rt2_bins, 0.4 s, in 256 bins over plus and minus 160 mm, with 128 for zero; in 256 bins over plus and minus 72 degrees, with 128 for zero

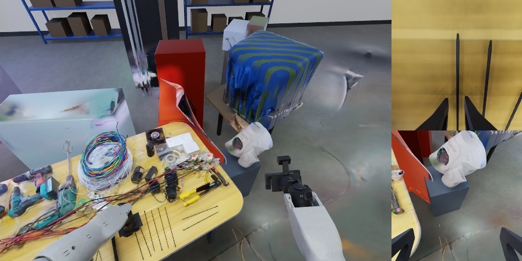R 602 -292 292, 79 -7 -61, 2 -99 13, 89. L 465 353 16, 0 0 -100, 48 -88 0, 17. Base. Camera 156 60 1013, 70 0 -71, 0 -100 0

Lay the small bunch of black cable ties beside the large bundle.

0 128 128 128 128 128 128 2 128 128 125 128 128 128 207 128 128 128
